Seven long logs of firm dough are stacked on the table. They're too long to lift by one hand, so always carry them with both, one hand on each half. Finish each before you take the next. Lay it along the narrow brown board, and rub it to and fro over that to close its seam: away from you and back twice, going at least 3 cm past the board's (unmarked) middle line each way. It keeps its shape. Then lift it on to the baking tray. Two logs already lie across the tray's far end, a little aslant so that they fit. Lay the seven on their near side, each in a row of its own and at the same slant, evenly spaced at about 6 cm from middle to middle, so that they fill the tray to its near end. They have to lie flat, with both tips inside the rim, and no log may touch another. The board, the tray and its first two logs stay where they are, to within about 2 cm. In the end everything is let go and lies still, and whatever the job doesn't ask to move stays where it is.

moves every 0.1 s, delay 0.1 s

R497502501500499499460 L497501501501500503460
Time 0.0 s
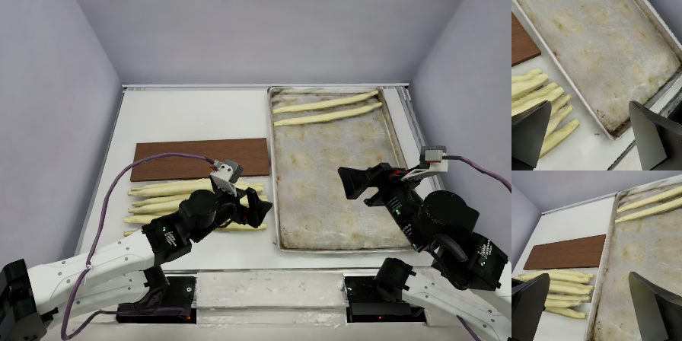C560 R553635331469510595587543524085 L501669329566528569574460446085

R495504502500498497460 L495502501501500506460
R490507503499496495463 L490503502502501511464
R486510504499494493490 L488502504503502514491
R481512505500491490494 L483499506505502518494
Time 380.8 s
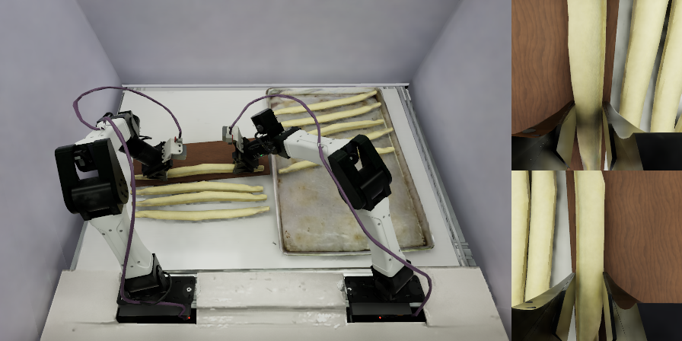C560 R480706371417555495496504600028 L428709366551586506518496402027

R508499504503502502490 L508498505504501496490
R508501505503502501490 L509501506504501496490
R508504505503502501490 L508503506504500495490
R508505505503502501490 L508504506503500495490
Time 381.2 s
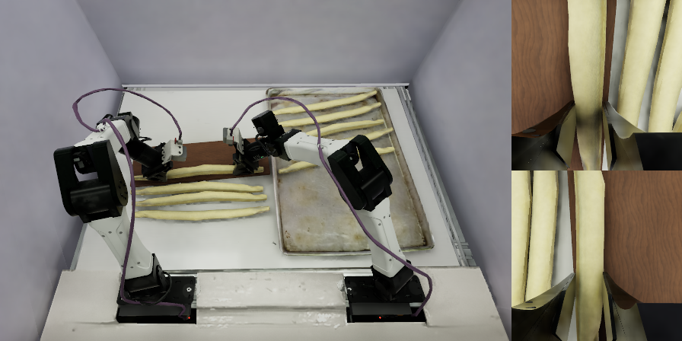C560 R480707370416554495496503600028 L428709366551586507518497402027

R508502506503502501490 L507501506503500495490
R508498506503502501490 L509499507502501495490
R508498506503502501490 L508499507502501495490
R508499506503502501490 L509499507502501495490
R508499506503502501490 L508499507502501495490
R508499506503502501490 L508499507502501495490
R508499506503502501490 L508499507502501495490
R508499506503502501490 L508499507502501495490
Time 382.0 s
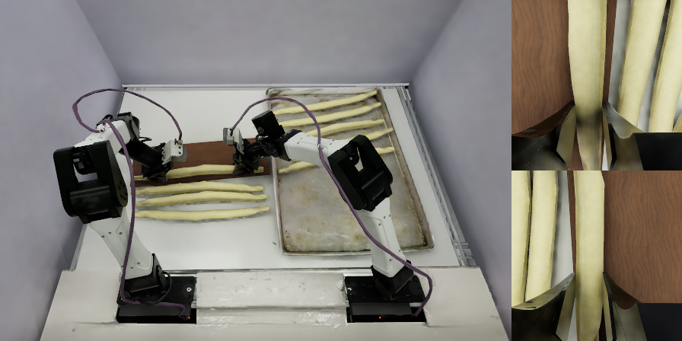C560 R480707370416554495496503600028 L428709366551586507518498402027

R508499506503501500490 L508499507502501495490
R508499506 L507499507502500495490
R507499505 L507499507502500496490
R505499504 L506499506502500496490
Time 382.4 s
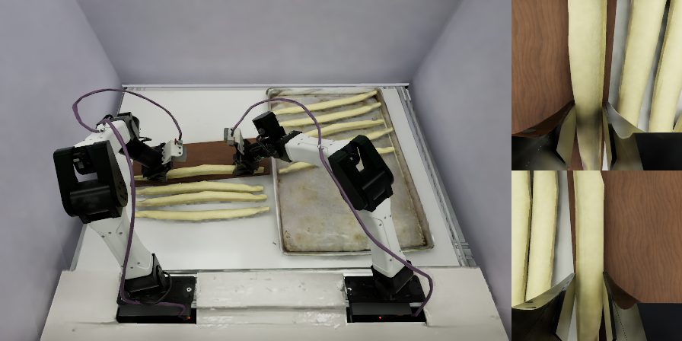C560 R480707370415553496497503600028 L428709366551586507518498402027

R505499503 L506499506502500496490
R505499503 L506499506502500496490
R504499503 L506499505502500496490
R504500503 L505499504502500497490
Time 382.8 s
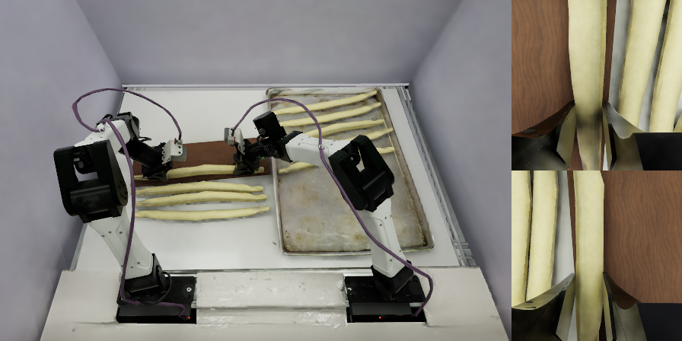C560 R480707370415553496497503600028 L428709366552585507517497402027

R502500502 L504500503
L502500502
L501500501
R499501500
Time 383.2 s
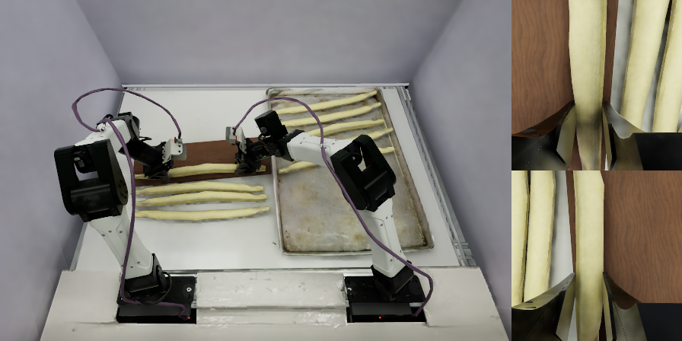C560 R482706371415553497498502600028 L429709367555583508517498402027

R498501499
R498502499
R498501499
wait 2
R499487502502500501504 L499491500501499501504
R498474504503500502500 L499483502
R498459503503500502500 L499469501
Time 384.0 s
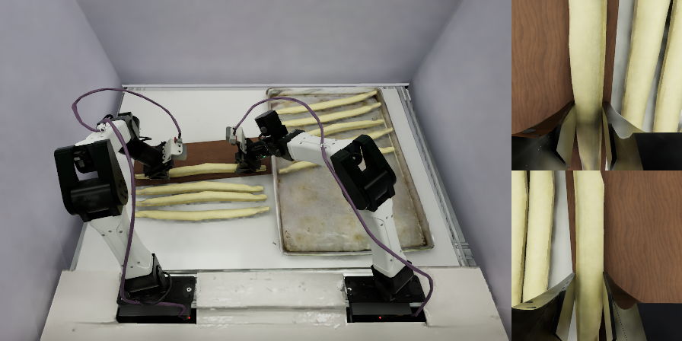C560 R482706371416554497498501600028 L430709367555583508517498402027

R498444503502500502500 L498455500
R499437502501500503500 L498444499501499503500
R500434500501499503500 L499438496501499504500
R514446497499499502500 L512447492499498504500
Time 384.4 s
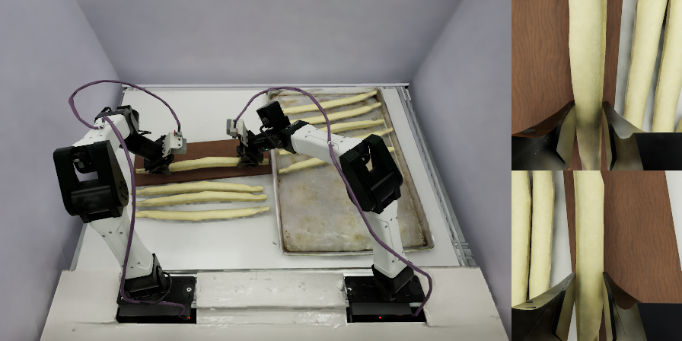C560 R484697373417556499498499600028 L432701370557581510517501401028

R526460495498498499500 L525459489497497504500
R530474494496498498500 L528471488496497504500
R532486492495497498500 L533480488496497504500
R534492494496497498500 L533484489497496504500
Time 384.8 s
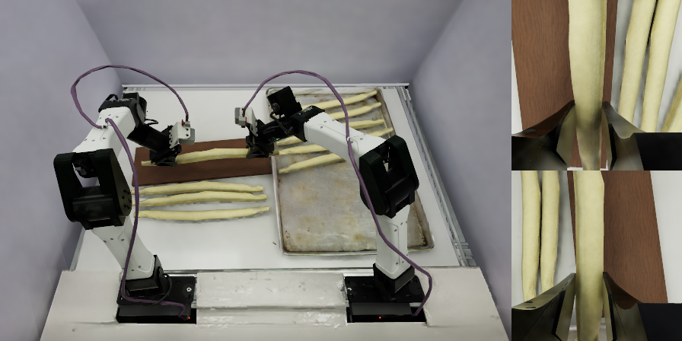C560 R493687373419559500498498600028 L441692370557581510517501401028

R536497495497497497500 L535487489498496505500
R539499494497497497500 L537488488498496504500
R540502494497497497500 L538489489498496504500
R540503494497497497500 L538490490498496504500
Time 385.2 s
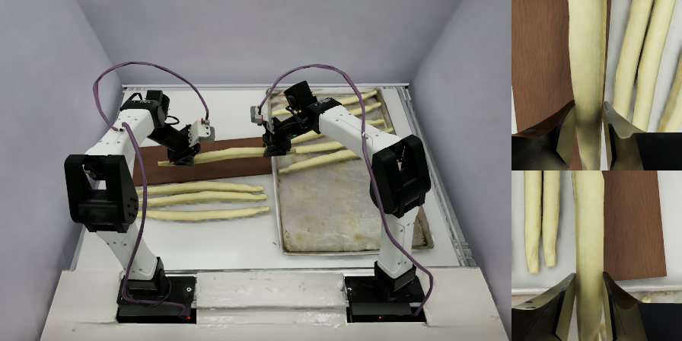C560 R506686374423564498497499600028 L454691369557582510519499402028

R539504494497496497500 L538489491499496504500
R539503494498496498500 L538488491499496504500
R539502495499496498500 L537487492500496504500
R539501496499496498500 L538486493501497503500
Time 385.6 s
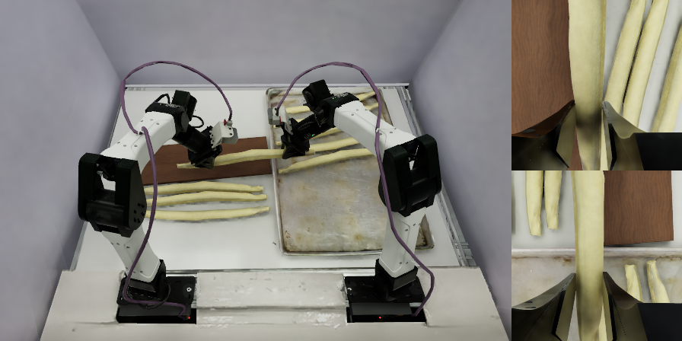C560 R521687373428569495495502600028 L469691367556583508520496402028

R540501497500497497500 L538486495502497503500
R540502498500497497500 L538486497502497503500
R541502500500497496500 L539486500503497503500
R544503501501498495500 L541486502504498503500
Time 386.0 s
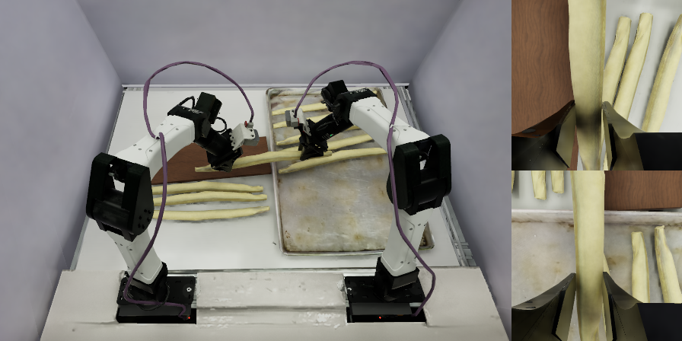C560 R534688372431572492492503600028 L482690364555583508523494403028

R545503503501498494500 L542487505504498502500
R546503504501499494500 L543487507505498502500
R546502505502499493500 L543486508505498502500
R546502506502498493500 L543486509505498502500
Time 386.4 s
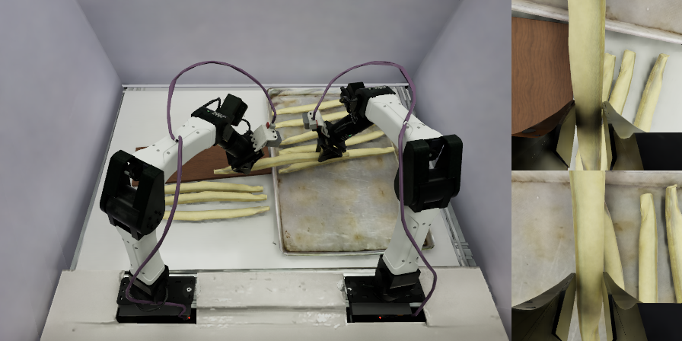C560 R548688371435575490490504599028 L497690362554584508525493403028

R546502506502498493500 L543486509505498501500
R547503507501498493500 L543486509506497501500
R545505506501498494500 L542487508505497502500
R546508506500498494500 L542488507505497502500
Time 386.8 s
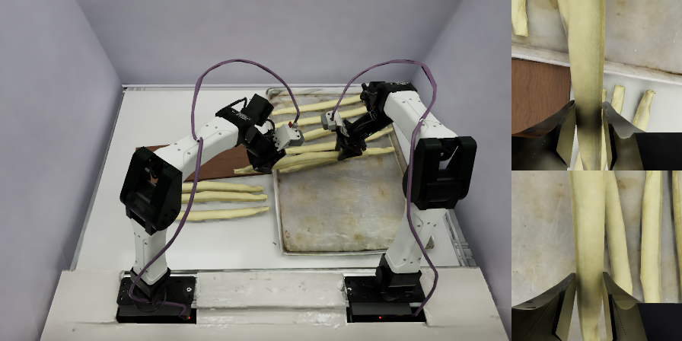C560 R563687371440580492489502599028 L511689362555583508525493403028

R546511506499498494500 L542489507504496502500
R544513505498497494500 L540490505504496503500
R543515504497497494500 L539492505504496503500
R543517503497498494500 L539494504504496503500
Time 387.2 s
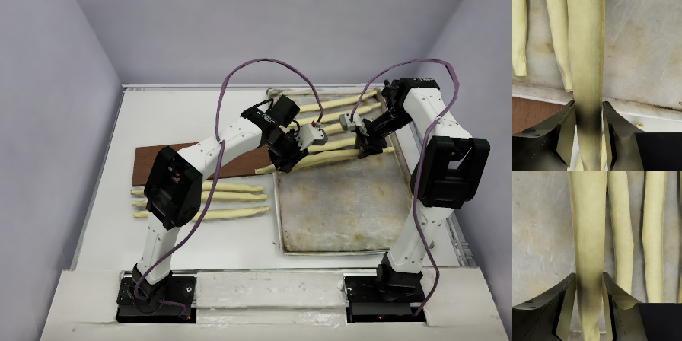C560 R578686372446584493487500599028 L527689363555583510526494404028

R543517502496498495500 L538495504504496503500
R537520502496498496500 L532501504504496503500
R530521502496499497500 L525504505504497503500
R520521501496499498500 L515505505504497503500
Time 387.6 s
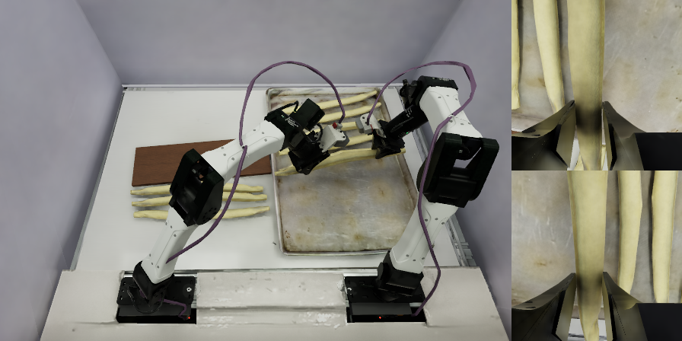C560 R591688373452587493485500599028 L541691362555583510528493404028

R513521502496500499500 L507506507505498504500
R507521503496501500500 L501507509506498504500
R505521503496502501500 L498507510507498504500
R504522503496502502500 L497507511507498504500
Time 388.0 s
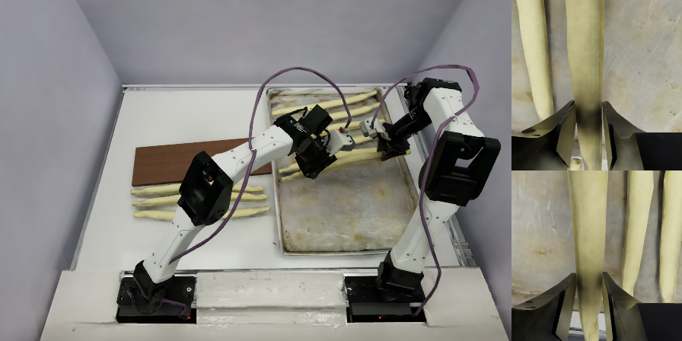C560 R595690373455589491482500598028 L545694361555583509529491405028

R503521502496502502500 L496507511507499504500
R502523501495503502500 L495508510506499504500
R501525500495503502500 L494510510506499504500
R501528499495503502500 L493512509506499504500
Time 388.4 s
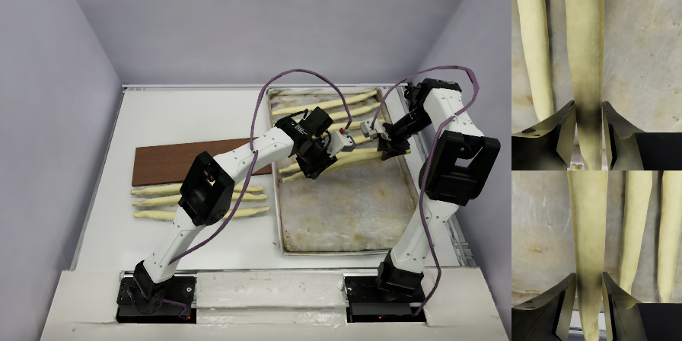C560 R596691374455589492482499598028 L546696361556582511530492405028

R500529498494503503500 L493512508506500505500
R500525498494503503500 L492507508505500505500
R500521498494504503500 L492503508505499505500
R500520498495504503500 L492502509506500505500
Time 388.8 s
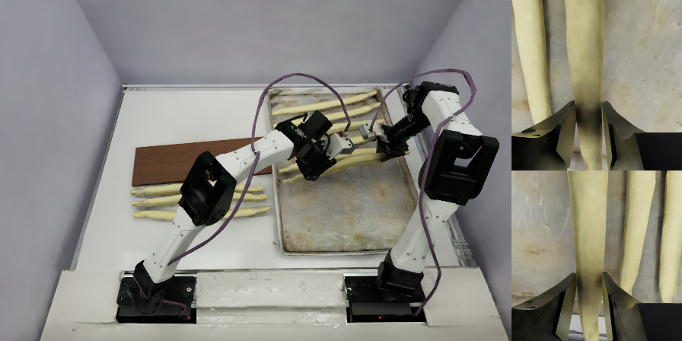C560 R596694374456589492481499598028 L546699361556582511530492405028

R500519498494504503500 L492501509506500505500
R499519498494504503500 L492501509506500505500
R500518498495504503500 L491500509506500505500
R500517498495504502500 L492500509506500504500
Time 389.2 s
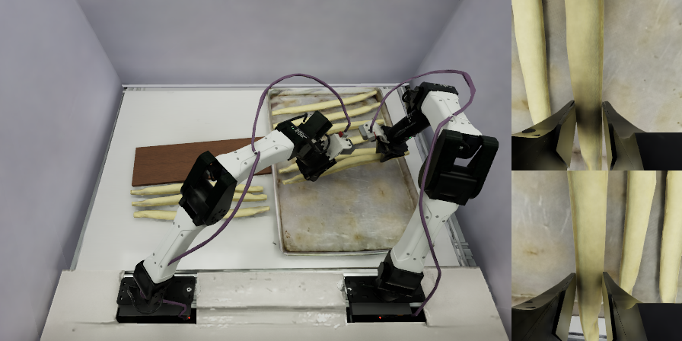C560 R596695374455589492481499598028 L546699361555583511530492405028

R501513497495504501500 L493498508506500504500
R502508496495504500500 L495496508505501502500
R503504495495504499500 L496496507505501502500
R504501495496504498500 L497495506504501501500
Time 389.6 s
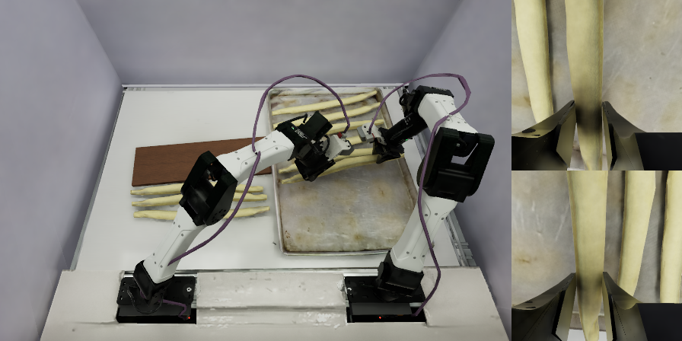C560 R595698375452587491480499598028 L545700362553584512531494405028

R504499494496504498500 L498495505503500501500
R504499494497503498500 L498495504
R504499495497502498500 L498496503
R504498495498502498500 L499495502
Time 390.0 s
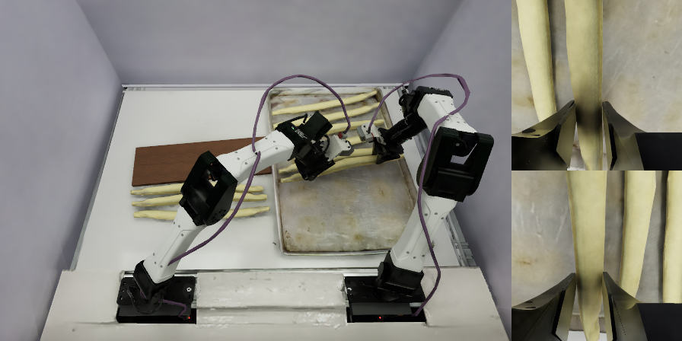C560 R595699375452587491483500598028 L545700363553584513529496404028

R503498496 L499495502
R503498496 L499496502
R503498496 L499496501
R502498497 L499497501
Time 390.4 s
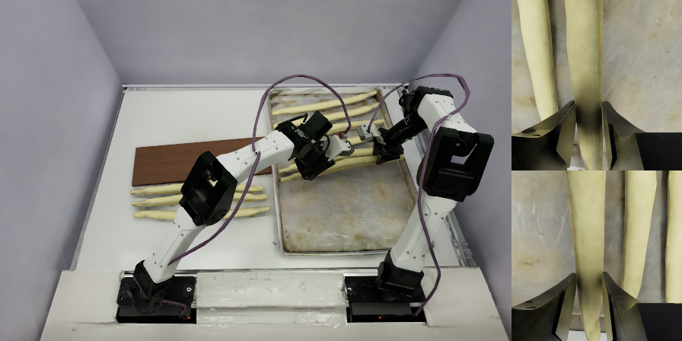C560 R595699374452587491484502599028 L545700363553584513528497404028

R502498497 L499498501
R502498498 L498498502
R502498498 L498498502
R501498498 L498498502
R501498499 L498498502
R501497499 L499498501
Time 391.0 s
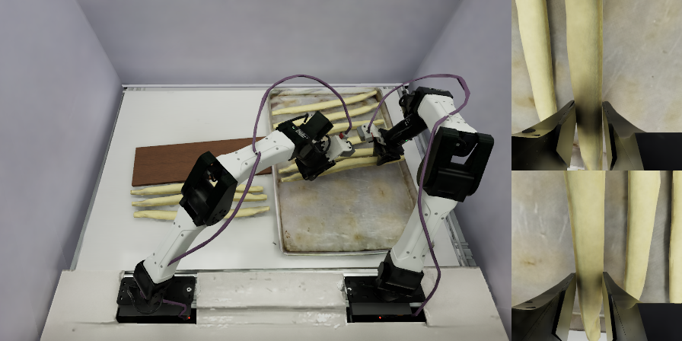C560 R596699374452587490485503599028 L545700362553584513528497404028

R501497500 L499498502
R501497500 L499498502
R500497501 L499499502
R500497501 L499498502
R500502501501499500506 L498503504501499499506
R499506501 L497507505
R498516501 L498516505
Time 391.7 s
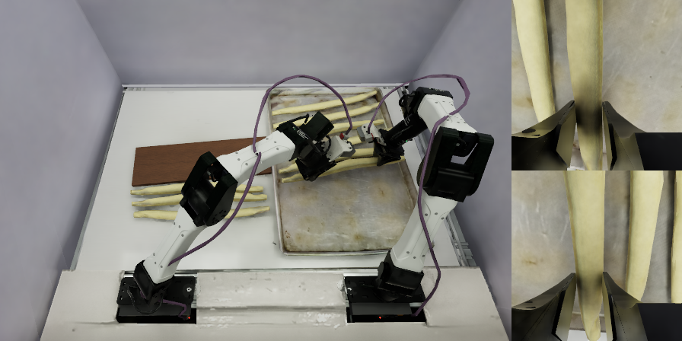C560 R596700373453587490485503599028 L545700362553584513528497404028

R498525501 L498525505
R499528502 L498529505
R499528503 L498529506
R499523505 L498524507
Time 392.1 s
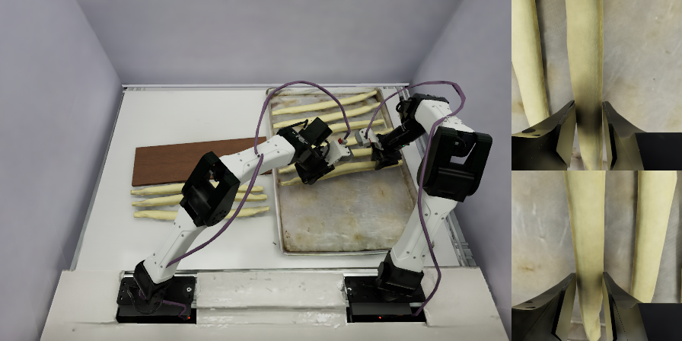C560 R596705372453588490485504599028 L545705361552584512528497404028

R498520505 L497520507
R498516505 L497516507
R498515504 L497514506
R498514504500499501518 L497513506500499500519
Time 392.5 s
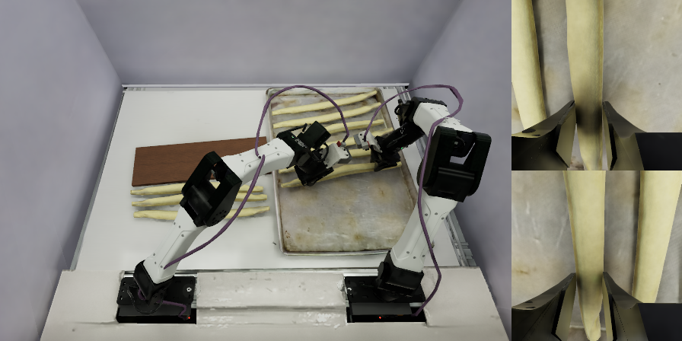C560 R596707373453588491485503599028 L545708361553584513528497404028

R498513503500499501518 L496513505500500500519
R496512503500499502515 L497513504499500500516
R487511504500498505500 L501513498497502499500
R483510504500498506500 L504513494497503498500
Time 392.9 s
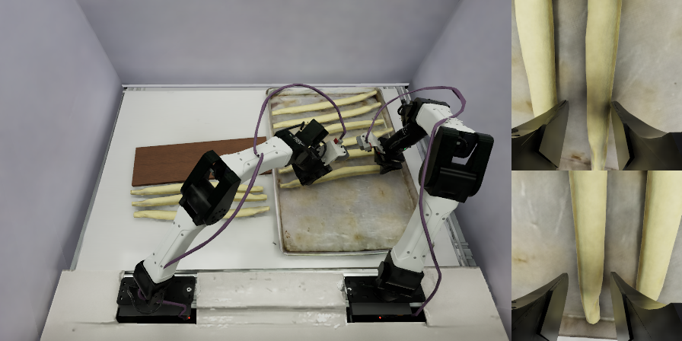C560 R601708373458590491487503599045 L543708365551584517531501405046

R484510502499498507500 L504512494497503499500
R485509501499499506500 L504511494498503499500
R487501503501499505500 L507497498500503497500
R492492505504499503500 L508486501502502495500
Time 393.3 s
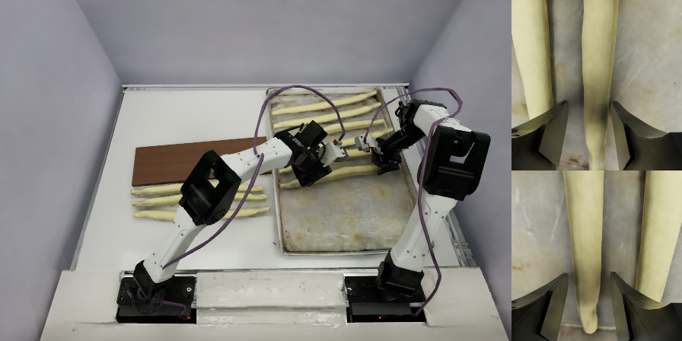C560 R599710373456589490486504599045 L543709364552584516531499405046

R497482506504499501500 L506478501502502496500
R500475505504500500500 L504472500502501497500
R500462504503500500500 L503458500502501498500
R501449504504500500500 L502445500502501498500
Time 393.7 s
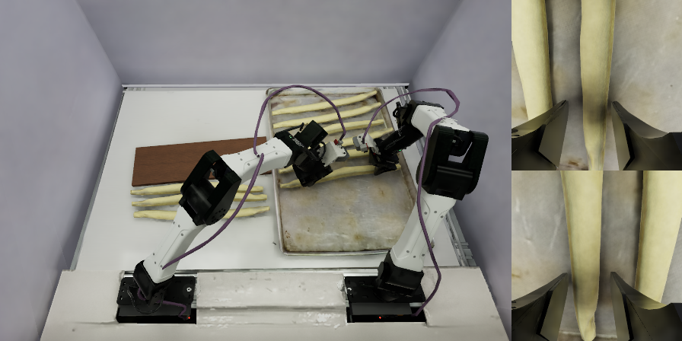C560 R597710373454588490486503599045 L544708364553583515530498405046

R496440502504500500500 L498433499502501497500
R491438497503500501500 L491433496502502498500
R477446489502500503500 L474447489
R465455485502501505500 L461458487501504500500
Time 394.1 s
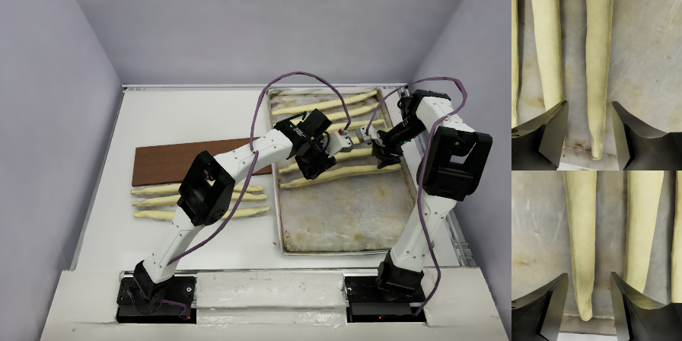C560 R596701375454588491485502599045 L545696364555582516530499404046

R459464482501502505500 L455469486501504500500
R455474479500503506500 L452481486501505500500
R456481481500504506500 L456489488501505499500
R457486484501504507500 L458495487502506498500
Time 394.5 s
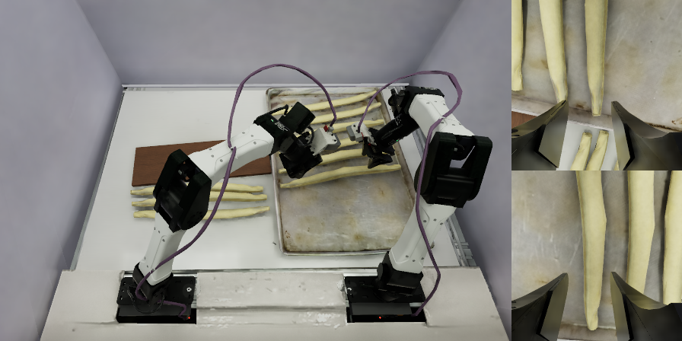C560 R584694369450586489484503599045 L531690360554583514528498404046

R457487488502504507500 L460494489503506497500
R456486490504505507500 L461492491504507496500
R456486491504505507500 L463489492504507496500
R455485491505505507500 L463490492504507496500
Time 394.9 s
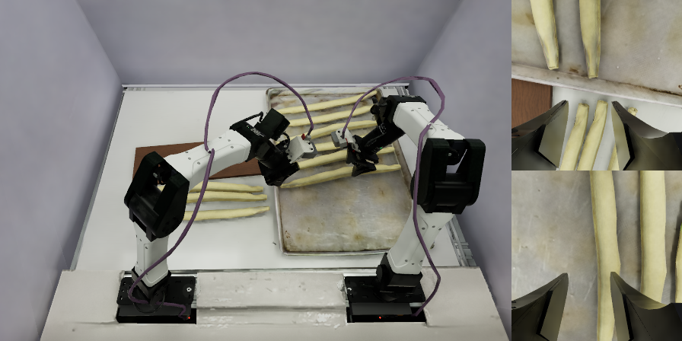C560 R570695363445582486484506599045 L516692356553584511526496403046

R455485493505505507500 L462493490504507497500
R455486493504506508500 L461496488503508497500
R455486493504506508500 L460496487503508497500
R455486493504506508500 L461496488502508497500
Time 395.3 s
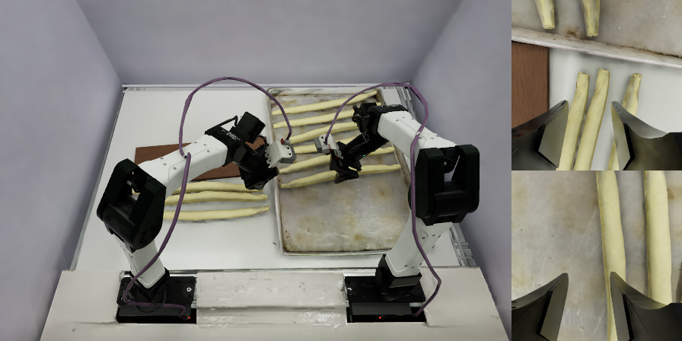C560 R556696357441579486485506599045 L502693352554583510523496403046

R455486494504506509500 L461496487502508497500
R454486494505506509500 L461497486502508498500
R453486495505506509500 L459499483501508498500
R453485496505506509500 L458500480499508499500
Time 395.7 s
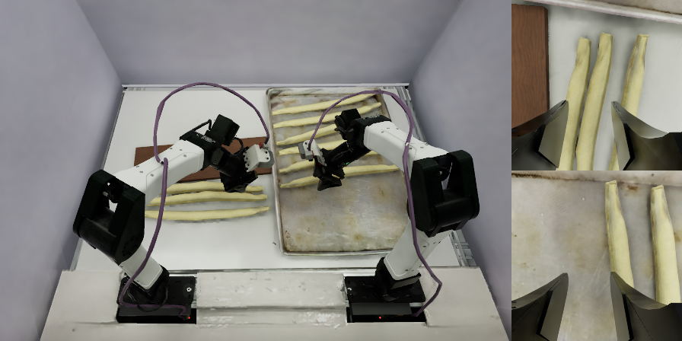C560 R543696351437576486486507599045 L489693351557582510520498402046

R452484496505506510500 L457500479499509499500
R452483498505506511500 L457500478498509499500
R452483498505506511500 L458501476498509499500
R450482498505506511500 L458501475497510499500
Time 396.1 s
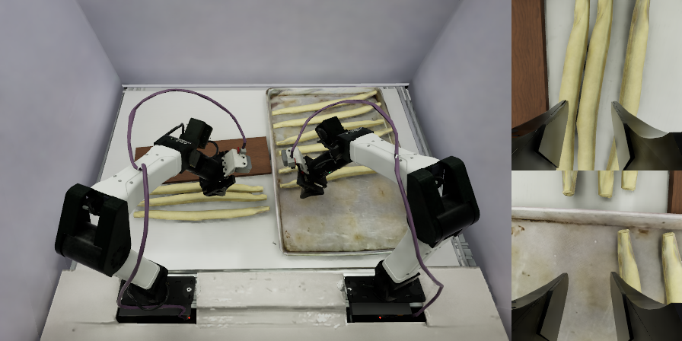C560 R530697346433573486488508599045 L475694348557581510517500402046

R450481498505506511500 L458501473497510498500
R450481498505506512500 L459501473497510498500
R450480499506506512500 L459501471496510498500
R449479500506506512500 L461500471496511498500
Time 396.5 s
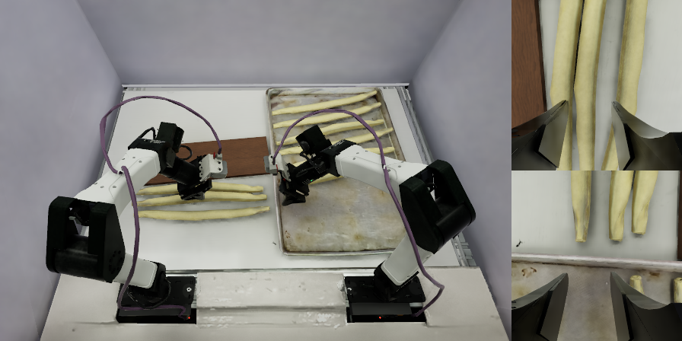C560 R516698340429569486489509599045 L460694345558581509515501401046

R449478501507506512500 L463500470496511497500
R449480502507506512500 L463501469496511497500
R452484503507507511500 L466502469495510496500
R456488505506507509500 L470503470495510496500
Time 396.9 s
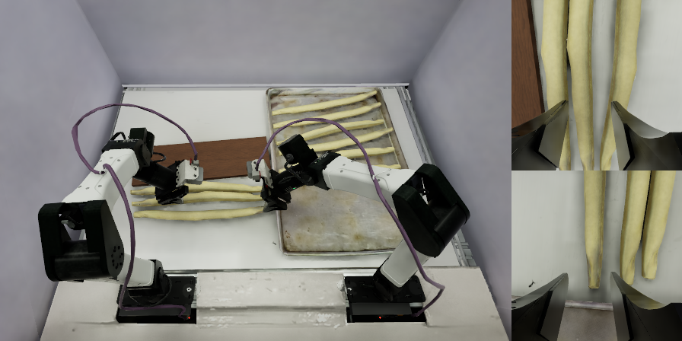C560 R502697335423563486488508599045 L445695342558581508511502401046

R465491509506508508500 L481503473494510496500
R470495511505508506500 L487505475493509495500
R475496512505507506500 L491505478493508495500
R476495512506506506500 L491505480494506496500
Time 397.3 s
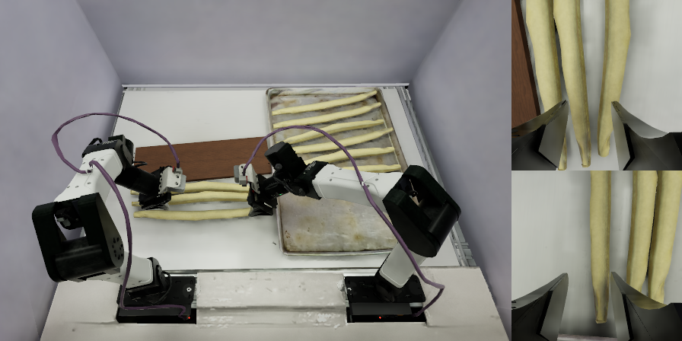C560 R492697332420559488490507599045 L436696339559581506506503400046

R479495511506506506500 L493504481494505496500
R481494512506506505500 L496503482494505496500
R485493512506505505500 L500503482492504496500
R488495513506505504500 L502505482492504496500
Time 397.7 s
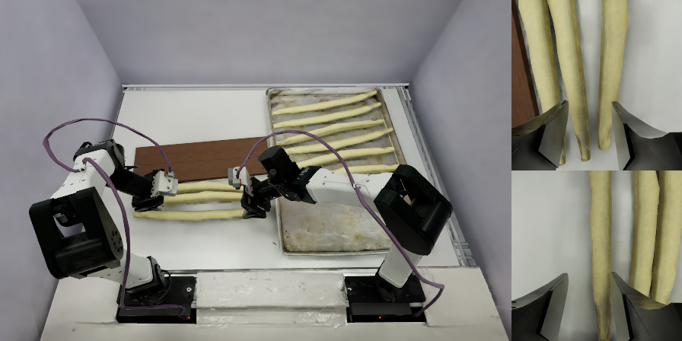C560 R488698331419558489491507599045 L432698338559580506504505400046

R490496514506505504500 L503506482492503497500
R490498513506504504500 L503508482492503497500
R490500512505504504500 L503509482491502497500
R491498512505504504500 L503507484492502497500
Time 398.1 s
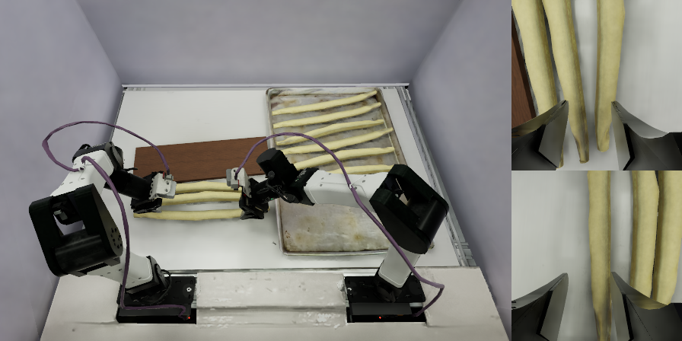C560 R487700331419557490492506599045 L431699337560580505502504400046

R492494512505504504500 L503505486493501498500
R492491513506504504500 L503503487493501498500
R492490513506504504500 L503502487493501498500
R493490513506504504500 L503501487493501498500
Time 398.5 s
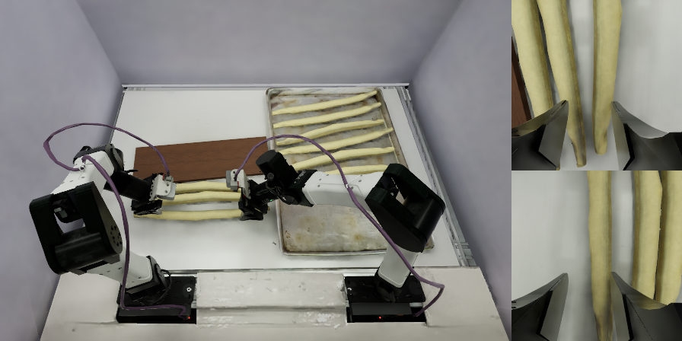C560 R486701331419557490492507599045 L431700336561579504502504400046

R493491512506504504500 L503501487493501498500
R494491511505503503500 L503501488493501498500
R496493508504502502500 L503500489494501498500
R497494505 L502499492496501499500
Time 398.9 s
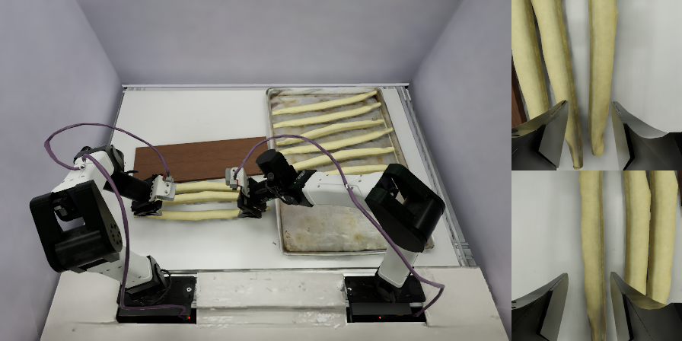C560 R485701333417556494495503600045 L432701335561579501501500400046

R498495503 L501498495
R498495501 L500499498
R498495501 L500499500
R499496500 L500499502
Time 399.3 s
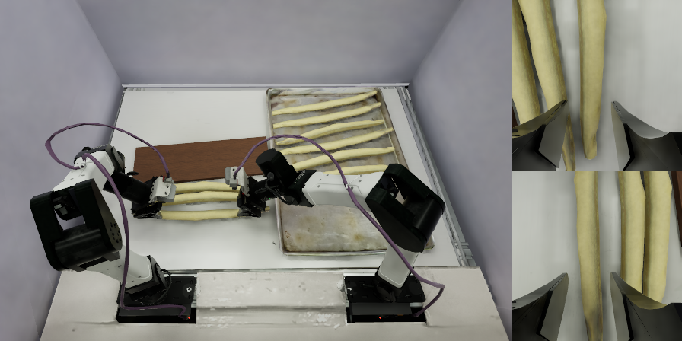C560 R485700334417556495496502600045 L432701333562578498500497400046

R499496500 L500499502
R499496500 L500499502
R499496501 L500499502
R499496500 L500499502
R499496500 L500499502
R499496501 L500499502
R499496500 L500499502
R499496500 L500499502
R499496500 L500499502
R499504499 L500506501
R500512498499500500500 L500512500
R500518498 L500518499
R501523497 L501522498
R502529496 L500521499
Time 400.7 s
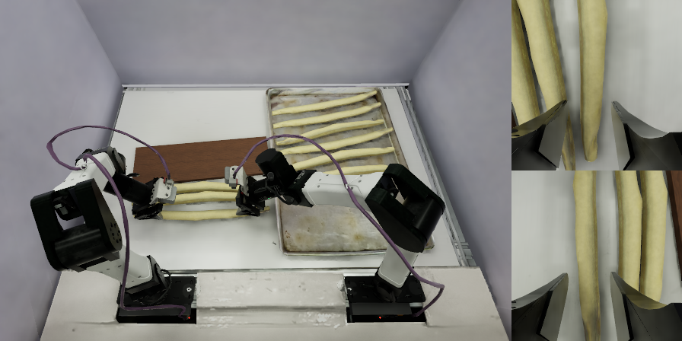C560 R484699335416554496495500600045 L432703333562579499500498400046

R505532494497500497500 L500517500
R507535493496500496500 L500516500
R507534493496500496500 L500516499
R507533493496500497500 L501517498
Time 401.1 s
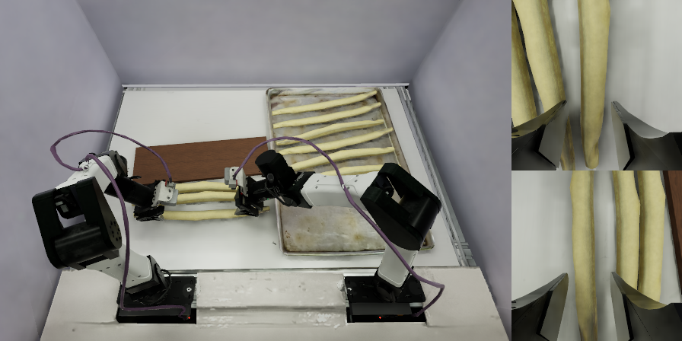C560 R483701335415553497495498600045 L432706333561579500500500400046

R507534493496500497500 L501518497
R507532493496500496500 L501515497
R507530493496500496500 L501513497
R507528493496500496500 L501512497
